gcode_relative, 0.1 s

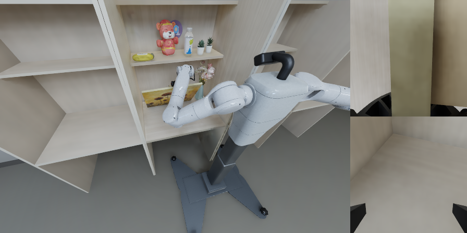R 358 -413 204, 74 31 -60, 37 -93 -1, 89. L 488 287 294, 56 -1 -83, 83 0 56, 16. Camera -359 535 821, 70 -18 -69, -25 -97 0

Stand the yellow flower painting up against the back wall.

T2 G91 G1 X4.8 Y0.0 Z1.2 A0.1 B1.1 C-0.3 S0.0
